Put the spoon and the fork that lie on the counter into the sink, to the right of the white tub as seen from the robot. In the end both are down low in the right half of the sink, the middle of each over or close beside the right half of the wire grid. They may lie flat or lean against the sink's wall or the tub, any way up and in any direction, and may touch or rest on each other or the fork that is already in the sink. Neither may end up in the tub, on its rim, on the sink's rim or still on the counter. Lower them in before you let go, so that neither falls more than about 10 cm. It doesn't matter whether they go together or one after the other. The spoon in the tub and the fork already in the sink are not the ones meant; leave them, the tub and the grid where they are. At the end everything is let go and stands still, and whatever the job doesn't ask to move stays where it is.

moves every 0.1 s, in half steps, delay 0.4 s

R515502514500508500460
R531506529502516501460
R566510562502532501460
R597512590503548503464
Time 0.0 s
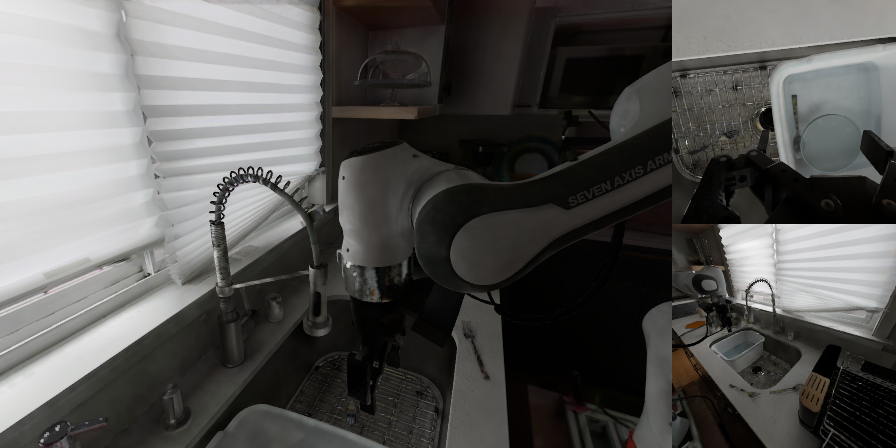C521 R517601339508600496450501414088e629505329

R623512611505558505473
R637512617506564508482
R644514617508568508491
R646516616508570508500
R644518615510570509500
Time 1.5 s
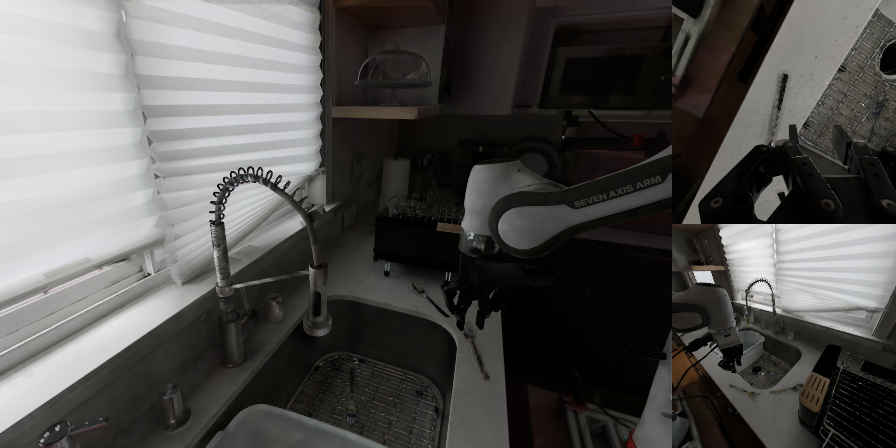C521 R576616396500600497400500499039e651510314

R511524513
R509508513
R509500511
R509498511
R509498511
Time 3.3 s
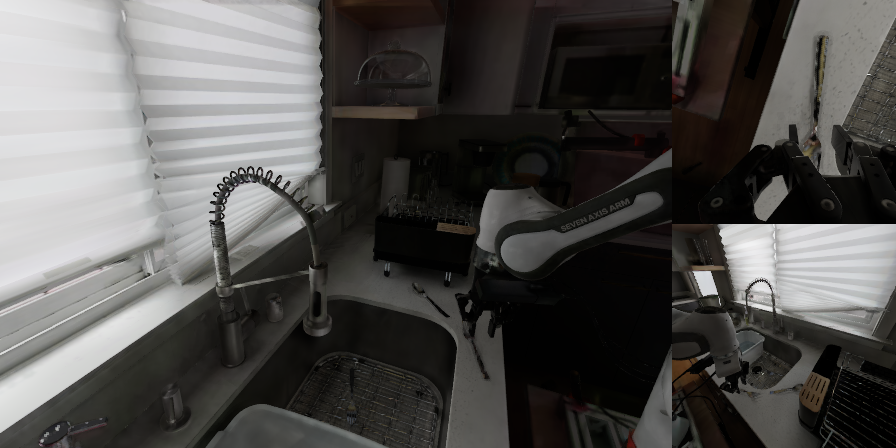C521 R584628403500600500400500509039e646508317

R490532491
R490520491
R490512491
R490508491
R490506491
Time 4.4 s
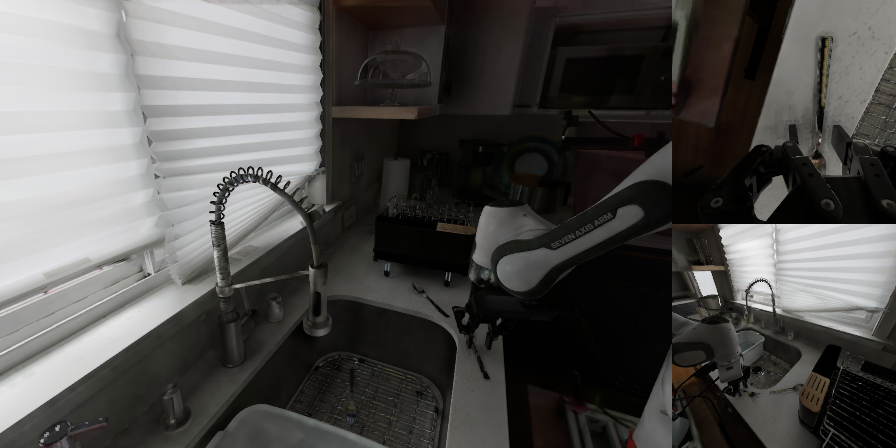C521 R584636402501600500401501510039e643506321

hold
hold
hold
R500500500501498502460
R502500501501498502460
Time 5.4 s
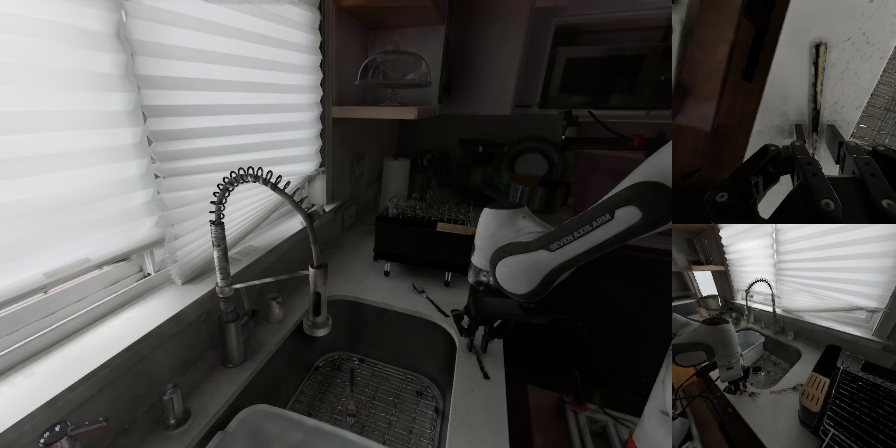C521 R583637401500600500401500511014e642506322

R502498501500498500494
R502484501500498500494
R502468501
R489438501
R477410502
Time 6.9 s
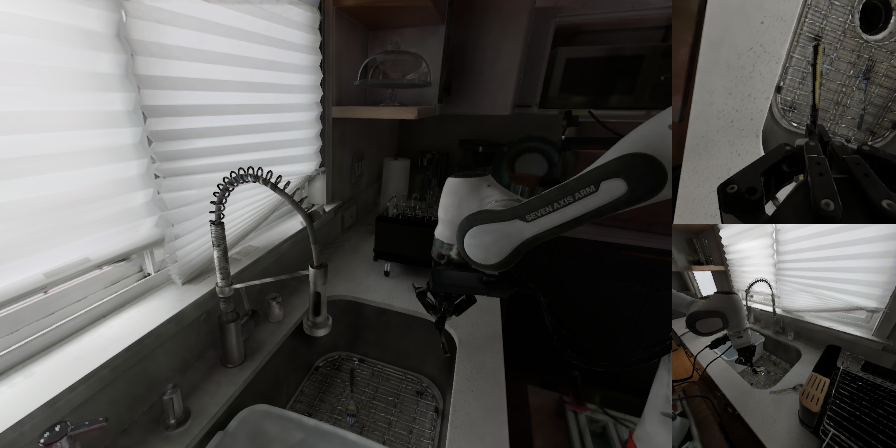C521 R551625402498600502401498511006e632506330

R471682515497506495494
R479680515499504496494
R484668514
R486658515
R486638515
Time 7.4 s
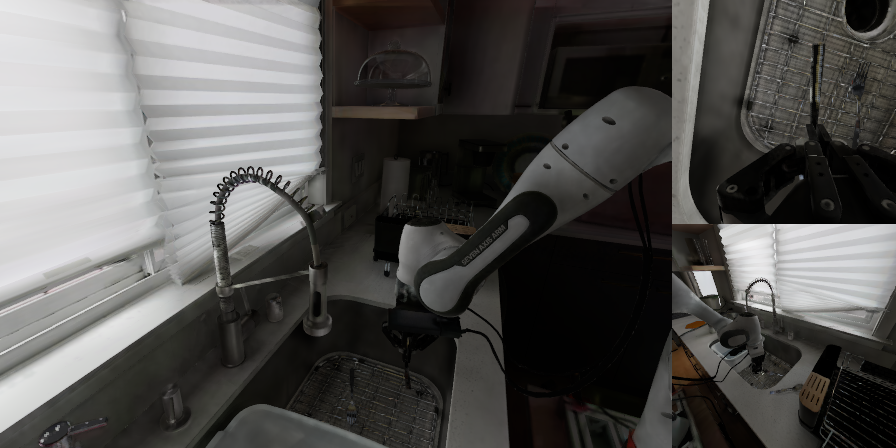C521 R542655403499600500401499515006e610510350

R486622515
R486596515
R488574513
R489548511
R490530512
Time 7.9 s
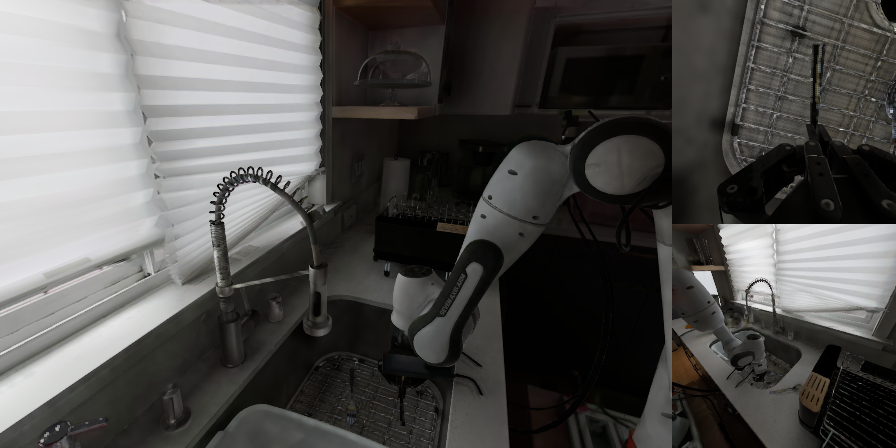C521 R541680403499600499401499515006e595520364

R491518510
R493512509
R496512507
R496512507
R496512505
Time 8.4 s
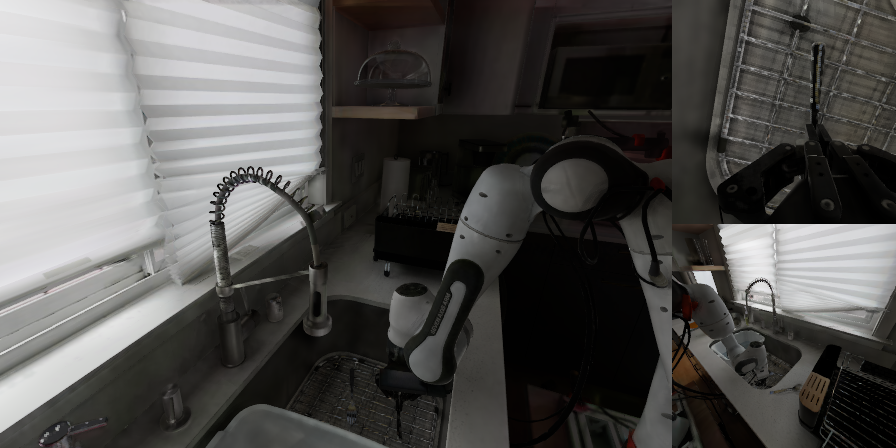C521 R541686403499600499401499515006e590526369

R497510503
R499506502
hold
hold
hold
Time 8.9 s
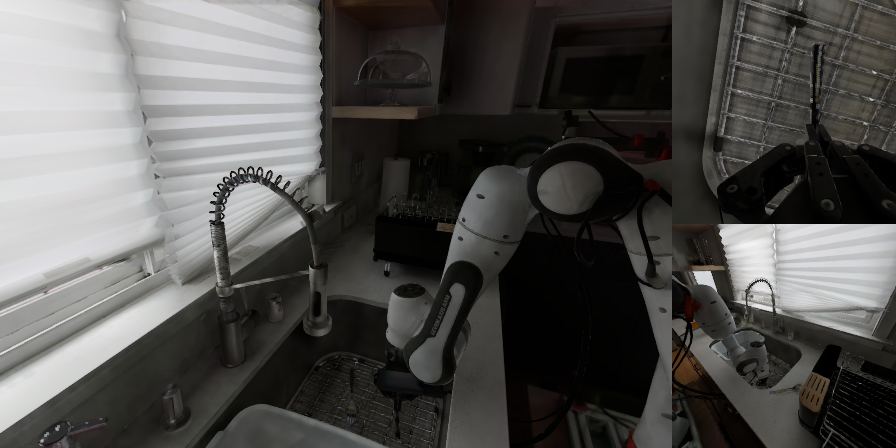C521 R540687404500600500401500516006e589527369

hold
hold
R501496498500500500533
R501496498500500500533
R501496498500500500532
R501496498500500500523
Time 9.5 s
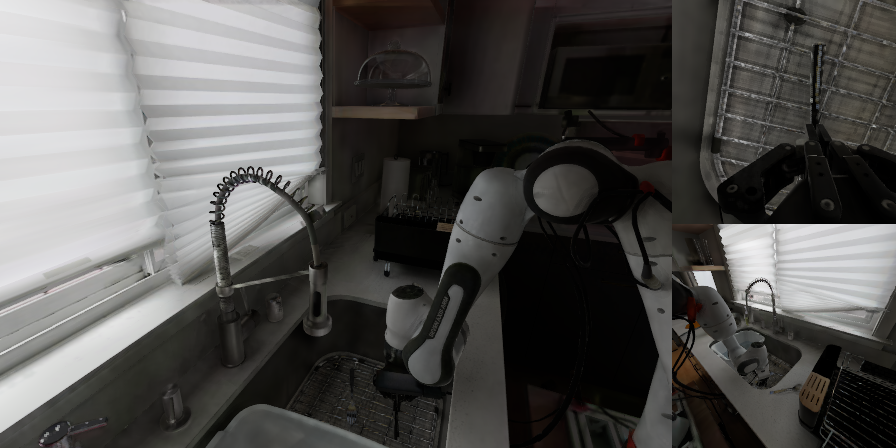C521 R540688405500600500401500517007e588527370

R501496498500500500514
R501496498500500500506
R501496498
R502496499
R502496501
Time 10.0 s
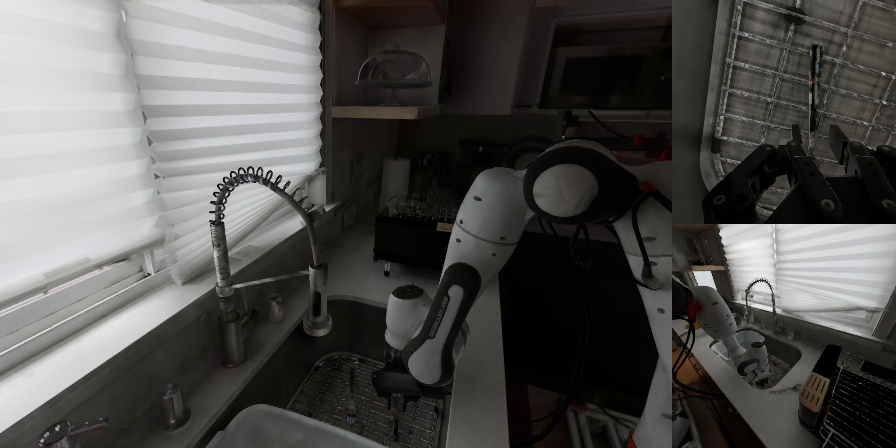C521 R540688405500600500401500517040e588527369

R502496499
hold
R502498499
R505500497
R505500497
R505500497
R505500497
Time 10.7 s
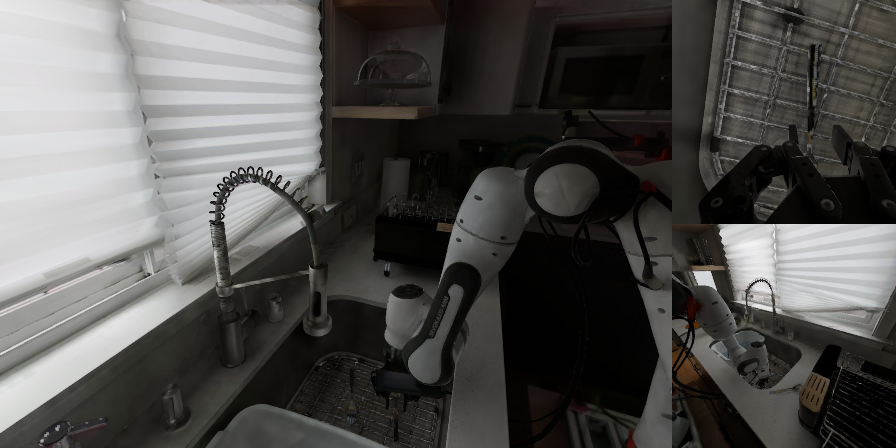C521 R540687405500600500401500516040e589527369

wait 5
R499480502
R500460500
R500416500
R500378500
R501344496
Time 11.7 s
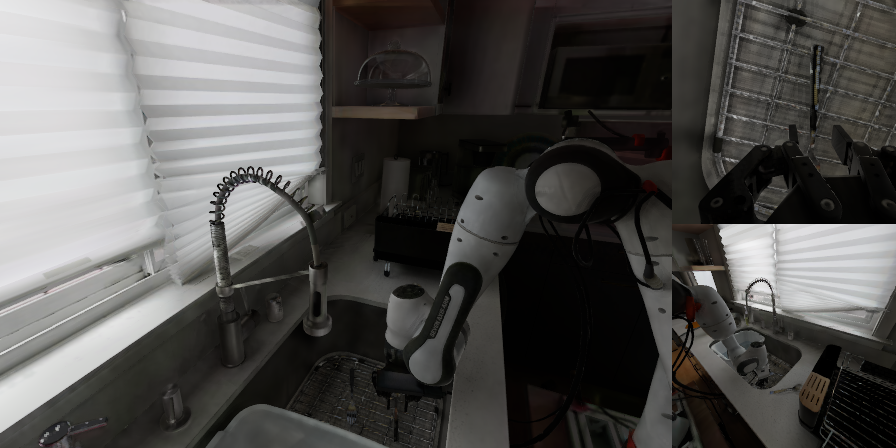C521 R540687404500600500401500517040e591524367

R500324492
R503316488
R505316489
R510322494501480504500
R512326501501462504500
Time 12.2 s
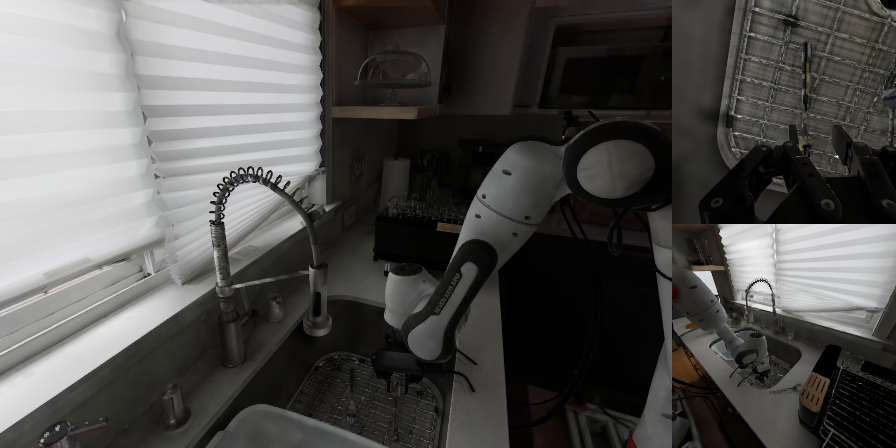C521 R539664406502600501402502518040e602515357

R526340526503450505500
R535350551502444507500
R552382587502442507500
R563410615503440505500
R572448634503440503500
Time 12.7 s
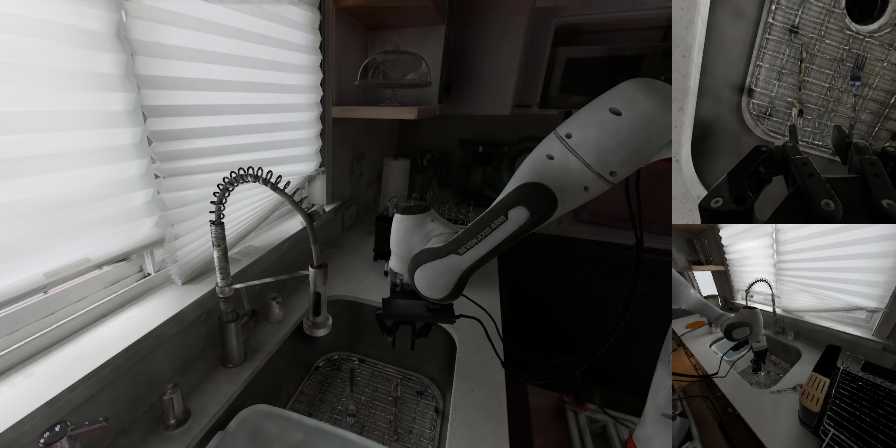C521 R542634406502600503400502506040e619506343

R576476644503438503500
R576500650504444501500
R575518654504452499500
R556542640504466499500
R539564627504478501500
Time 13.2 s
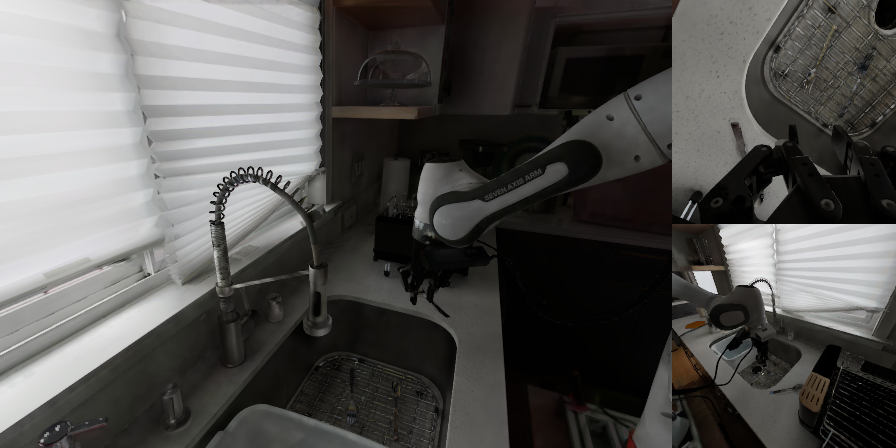C521 R559616427497600506405499469040e629505338

R513572593504486501500
R494570567501490502500
R482548549501492502500
R477528539503492505500
R478512535503494505500
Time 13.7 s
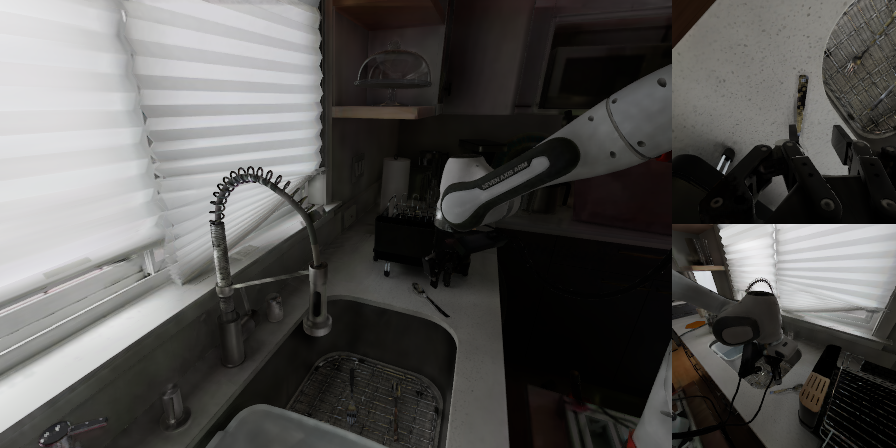C521 R573622445498600507411501455040e627506344

R479506531503494505500
R481504532503494505500
R481504530503494505500
R484506527503496503500
R490508520
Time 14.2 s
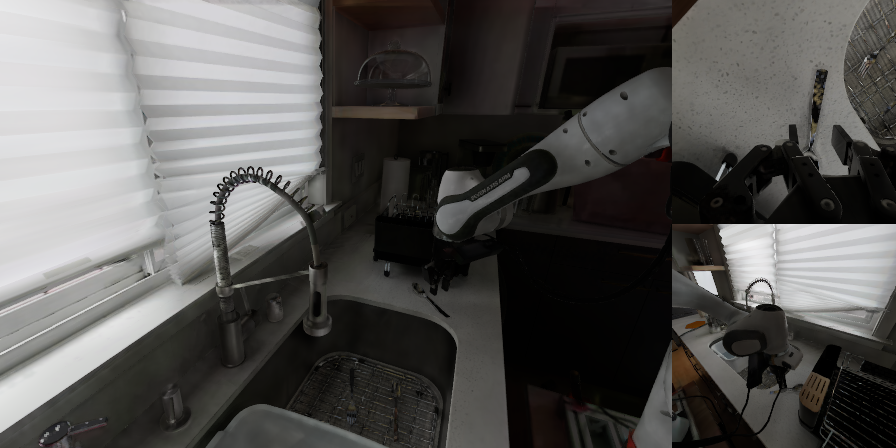C521 R573627446498600506411501454040e623507349

R495506511
R497504503
hold
R499496496
R499496496
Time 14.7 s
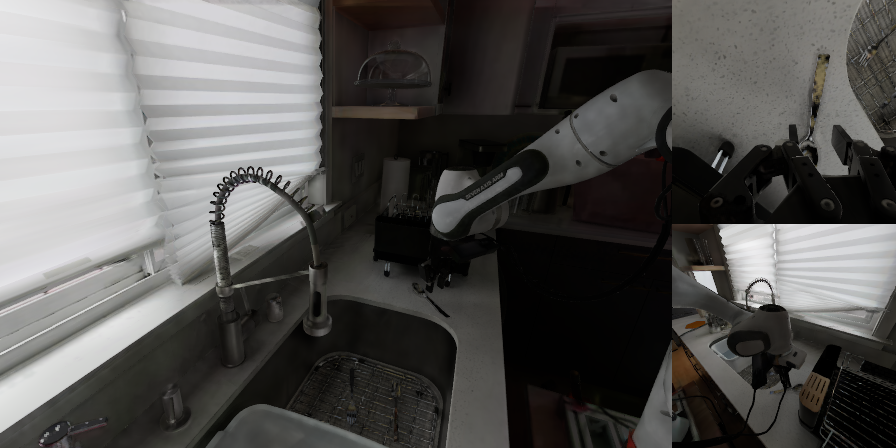C521 R571627450496600508412501452039e622507351

R501496496
R501496496
R501496496
R501496496
R501496496
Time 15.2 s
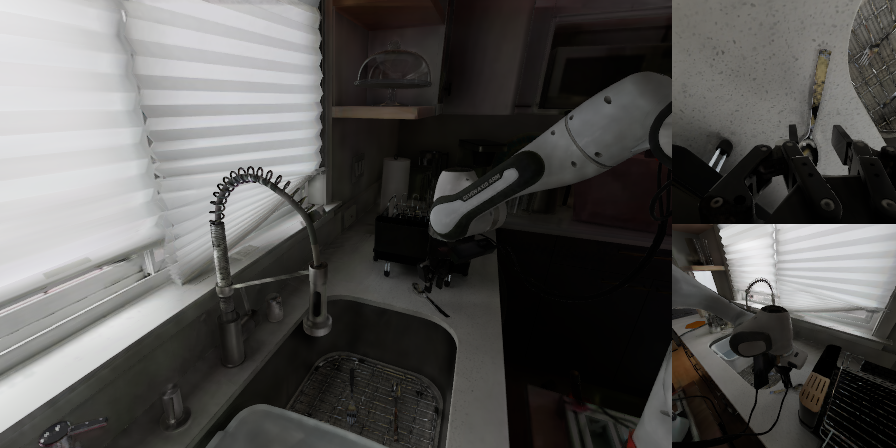C521 R570627450496600508412501452039e621508352

R501496496
R501498496
R502500494
R504500495
R504502495
R504502495
R504502495
R504502495
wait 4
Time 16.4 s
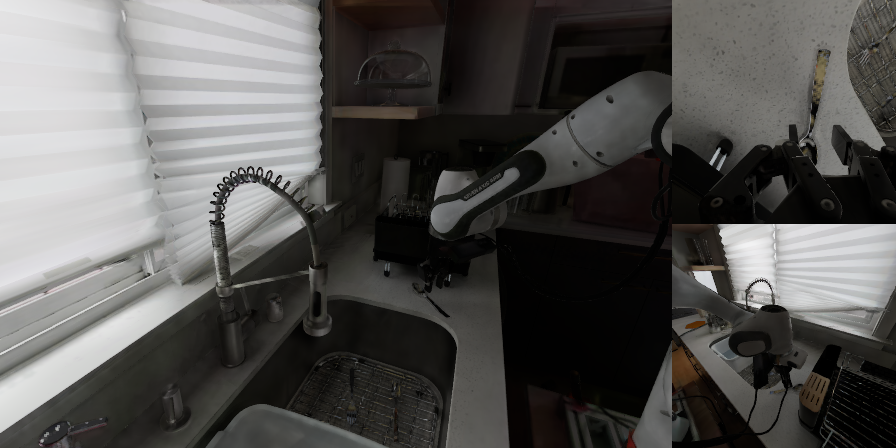C521 R571627450496600508412500452039e621507351

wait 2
R498512499500506500500
R497524495500512500500
R497540495500514500500
R495552496500516500500
R493552502500510500500
R492548506500506500500
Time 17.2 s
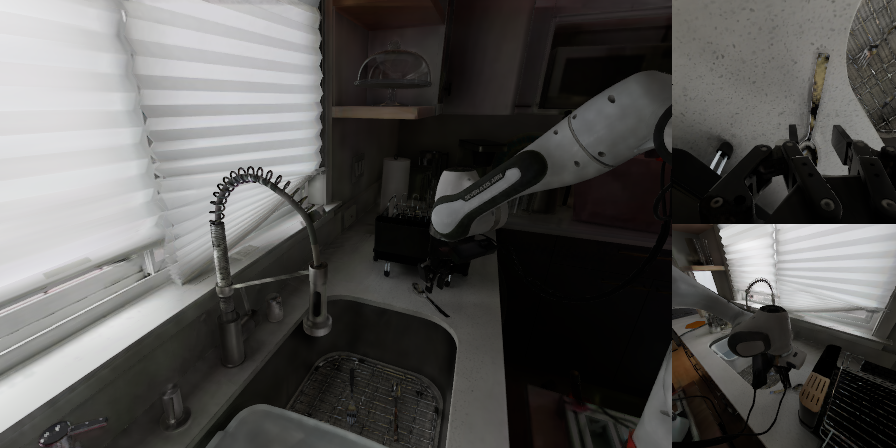C521 R571628449496600507411500454039e621507351

R491534510
R491522510
R489514509
R489510509
R489510509
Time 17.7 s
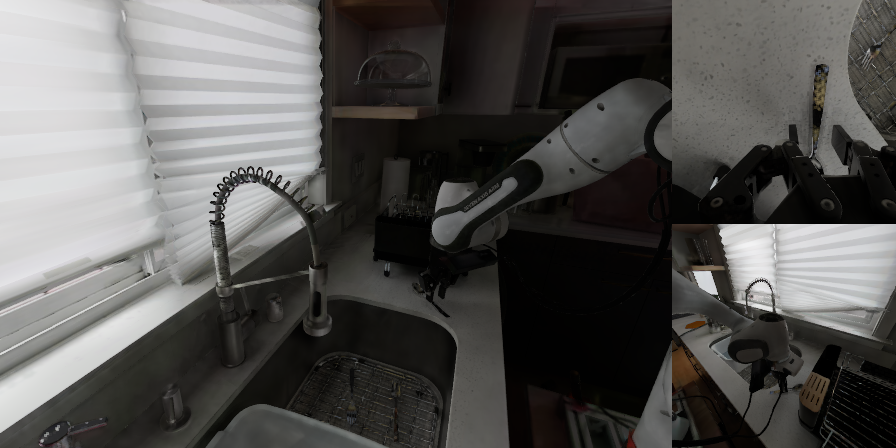C521 R572635448497600507409500459039e620508353

R489510509
R492510508
R494508507
R494504507
R496500505
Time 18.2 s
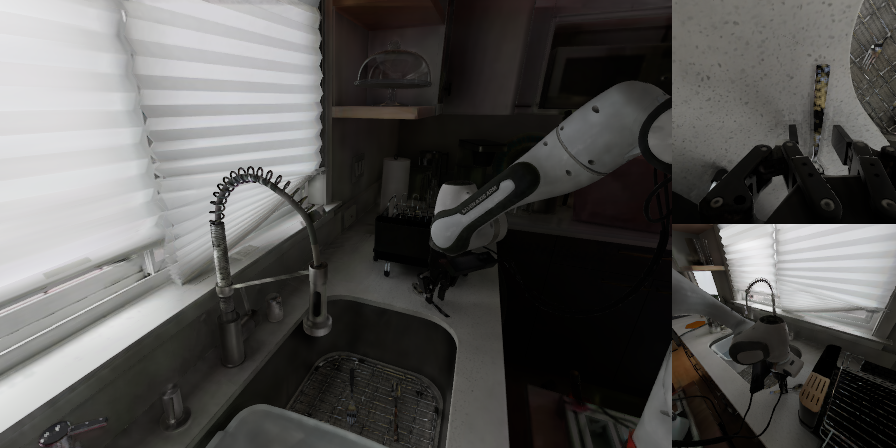C521 R571636448497600507408500460039e619508354

R496496505
R497496503
hold
hold
hold
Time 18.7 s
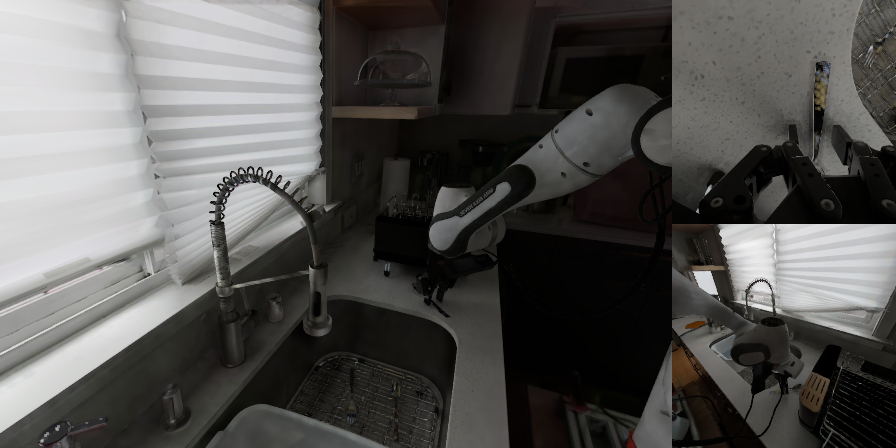C521 R571637449497600508408500460039e618509355

hold
hold
R502502499500500500460
R502502499500500500460
R502502499500500500463
R502502499500500500472
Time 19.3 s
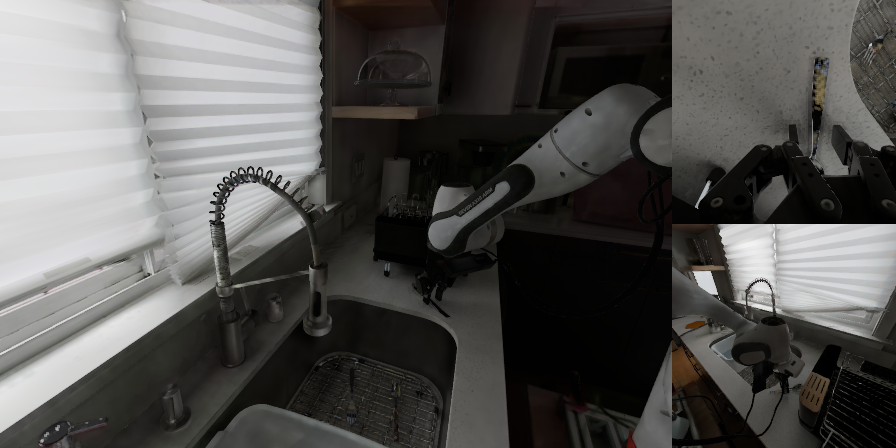C521 R570636449497600508408500460038e618509355

R502500499500500500482
R502500499500500500491
R502500499500500500493
R501500498500500500493
R501486498500500500493
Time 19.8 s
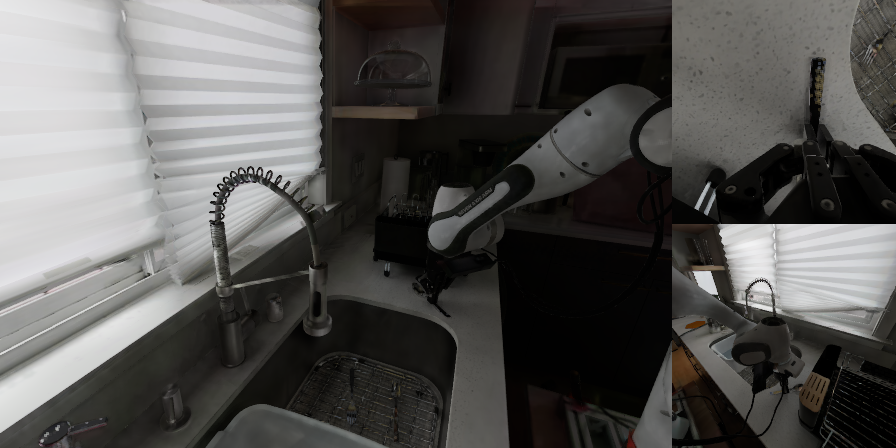C521 R570637449497600508408500460008e618509355

R501470498
R493438490500502500493
R483410481500506500493
R452404447498518499493
R426412417497530497493
R405440393497538495493
R395466384497542495493
R396488382498544493493
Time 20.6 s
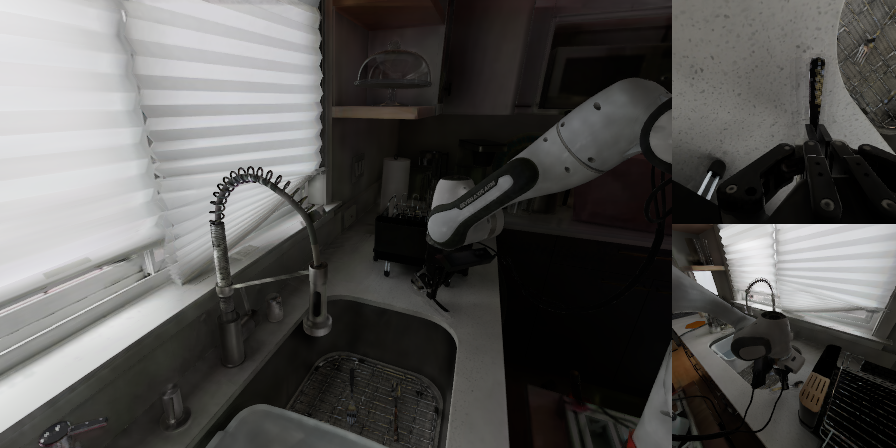C521 R565627445495600506406498465008e620508351

R401504385496544493493
R409532394496546493493
R415558402498546493493
R432600423497542495493
R443632443497538495493
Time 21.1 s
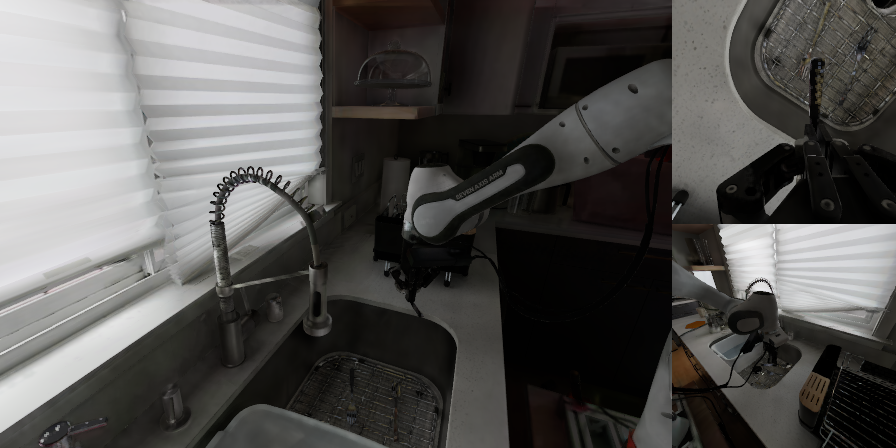C521 R544622425497600502401497488008e620507346

R465658469499526498493
R479670486501516498493
R490674497502510501493
R496672501
R496660501
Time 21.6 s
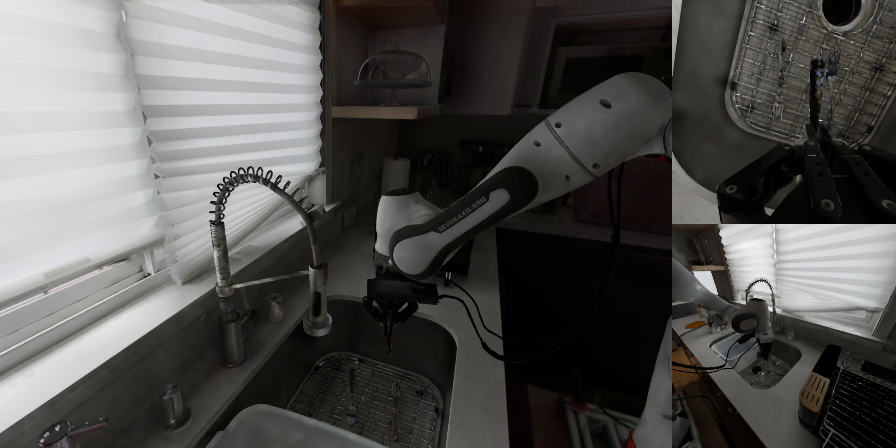C521 R530642409500600499401500514008e609511351

R495646503
R493624504
R488604505
R485576508
R485558508
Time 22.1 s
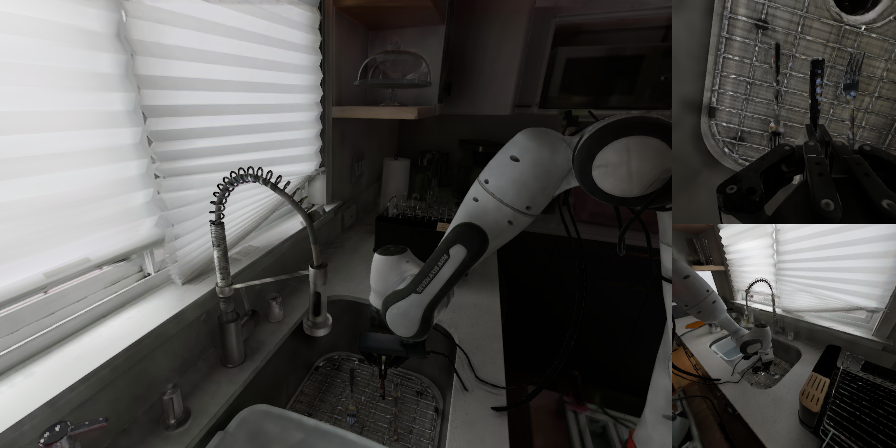C521 R531673408500600499401501517008e594520362

R485532508
R487514509
R488504507
R490498507
R492498506
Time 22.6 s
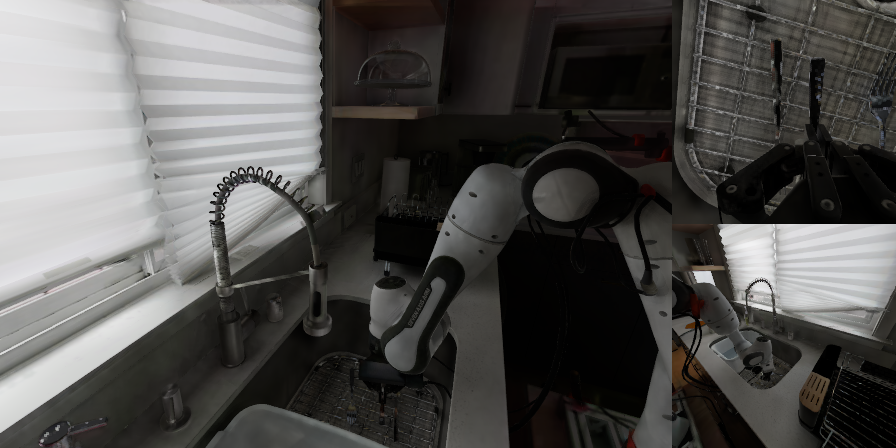C521 R531686408500600498401501517008e586528368

R493500504
R495500503
hold
hold
hold
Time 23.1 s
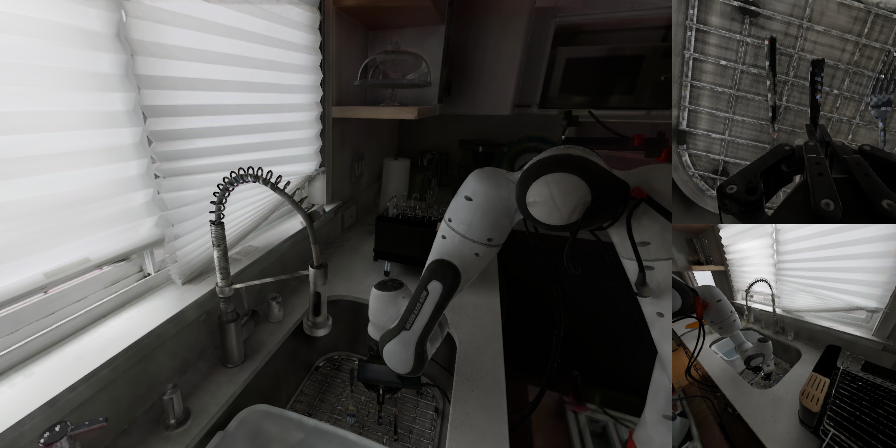C521 R530686408500600499402500517008e585529369

hold
hold
hold
hold
R500498500500500500532
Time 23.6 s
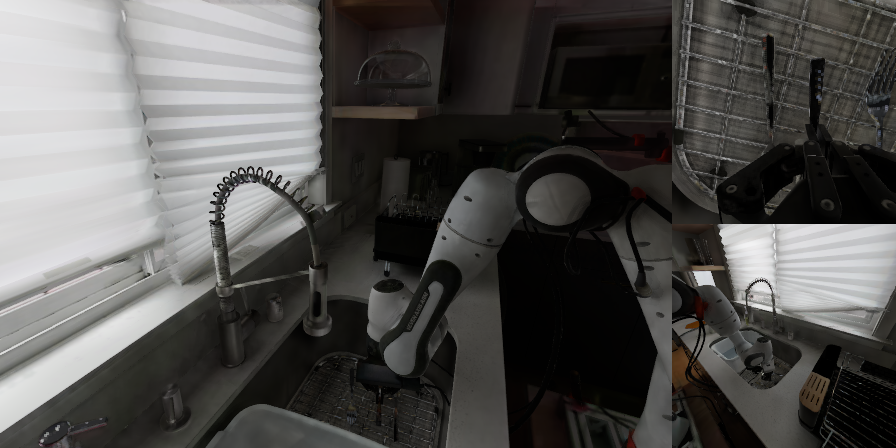C521 R529686408500600500401500517008e585530369

R500498500500500500532
R500476500500500500531
R500456500500500500522
R502404499501500498514
R505358495499500498505
R511318491
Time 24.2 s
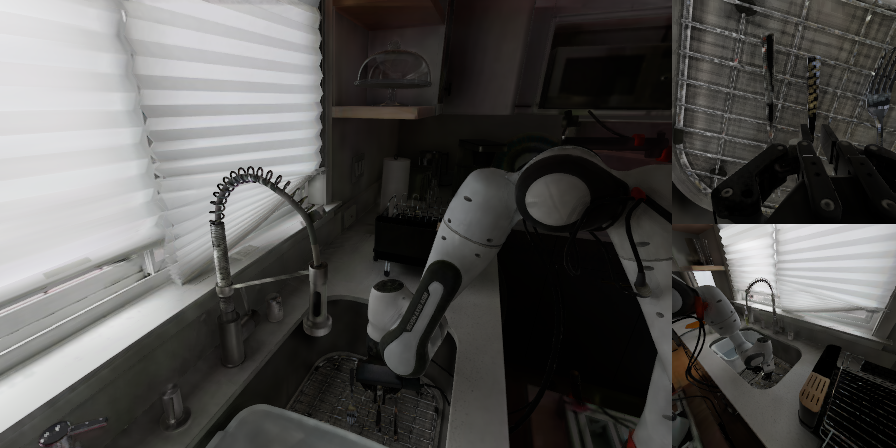C521 R529686409499600500401499517030e586528367

R516294486
R522290479
R528294475
R530316473
R530336473
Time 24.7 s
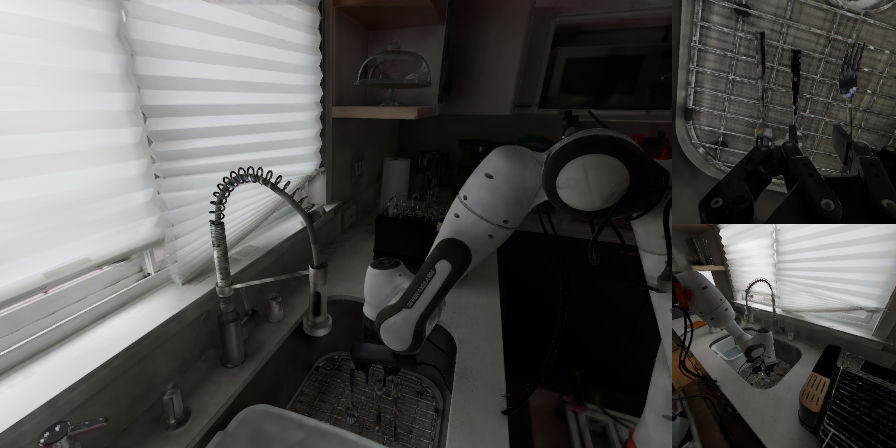C521 R526665412499600501401499517040e594520361

R525374476
R519406478
R514446481
R511474482
R509490484
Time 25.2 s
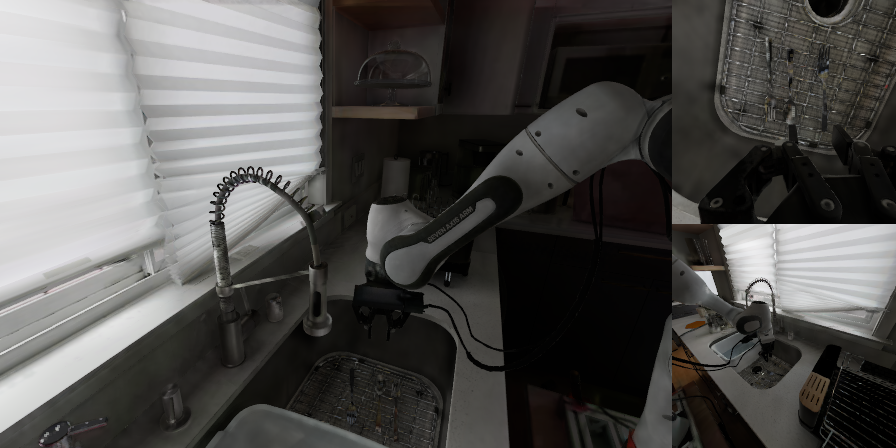C521 R527632411499600502402499517040e610509349

R509496484
R509496484
R507496483
R506494487
R503492488
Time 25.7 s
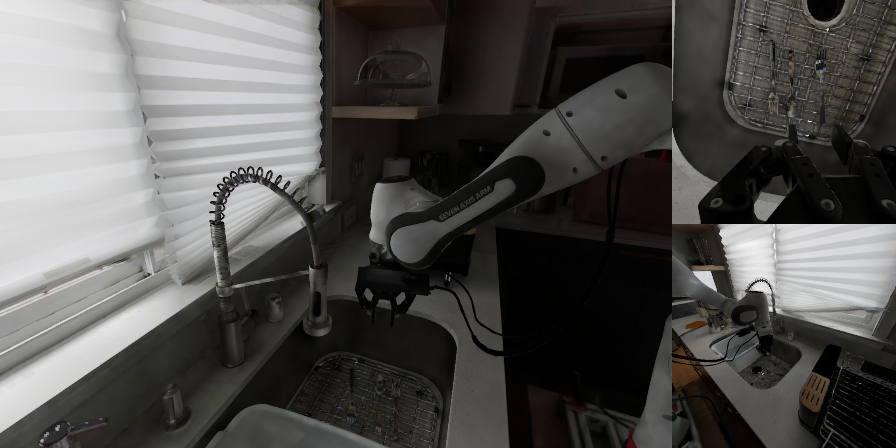C521 R528626411499600502402499517040e615507345

R500492492
R500494494
R499498496
hold
hold
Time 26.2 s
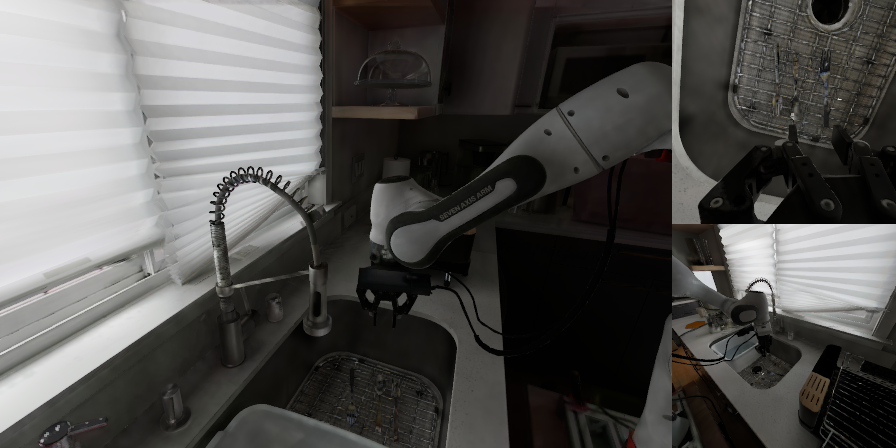C521 R529625409501600501402501517040e616507345

hold
hold
hold
hold
hold
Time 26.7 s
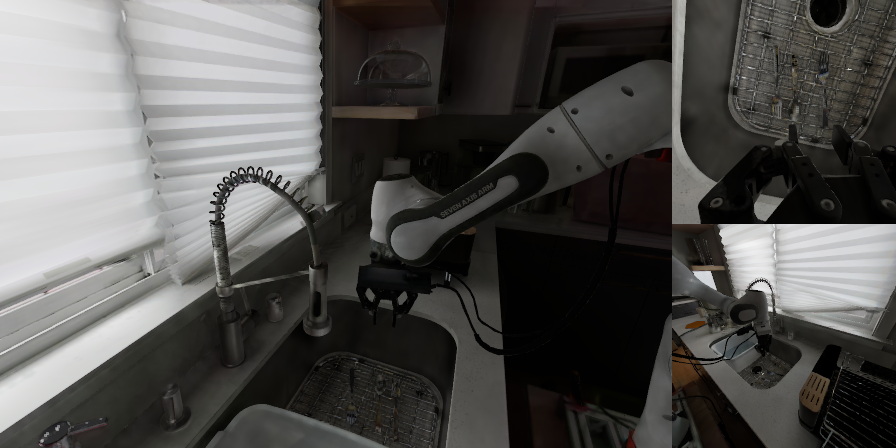C521 R529625409500600500402500518040e616507344

hold
hold
hold
hold
hold
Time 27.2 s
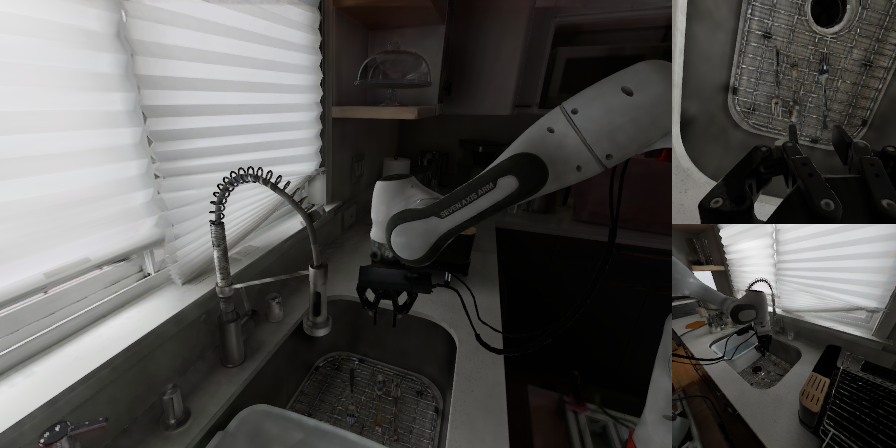C521 R529625409500600500401500517040e616507344

hold
hold
hold
hold
hold
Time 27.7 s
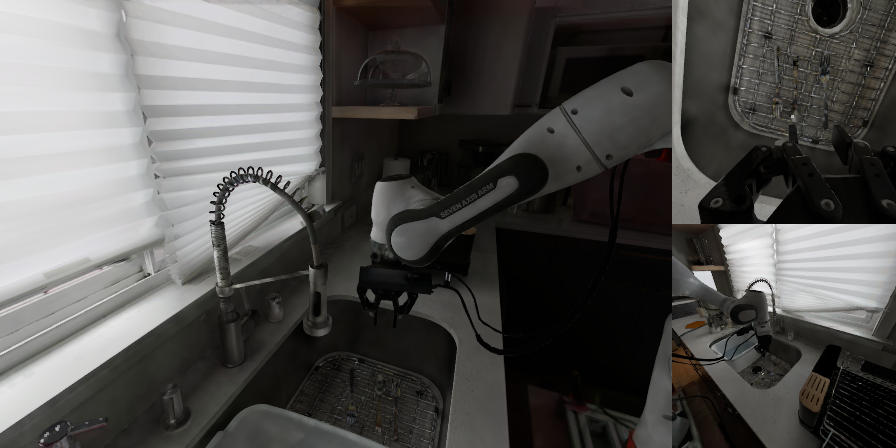C521 R529625408500600500401501517040e616507344

hold
hold
hold
hold
hold
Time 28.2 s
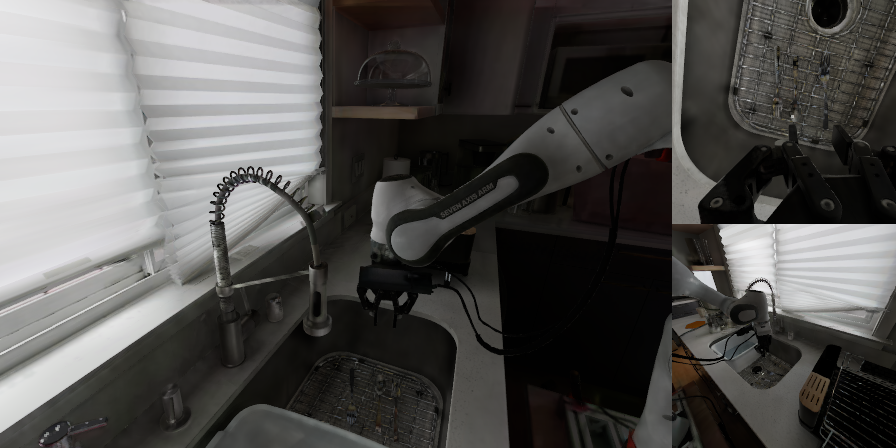C521 R529625408500600500401501517040e616507344

done
